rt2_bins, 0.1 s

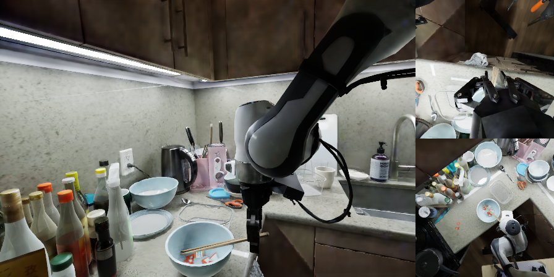R 480 112 94, 0 -1 -100, -59 81 -1, 35. Camera 174 473 432, 79 -59 -15, -60 -80 -5

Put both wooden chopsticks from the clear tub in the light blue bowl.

0 128 128 128 128 129 128 145
